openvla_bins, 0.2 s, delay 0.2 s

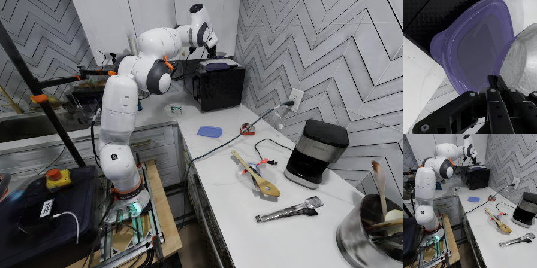R 90 -528 1015, 32 20 92, 27 -96 11, 5. Camera 586, -1 -82 -58

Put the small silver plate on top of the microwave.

129 126 132 128 128 127 0
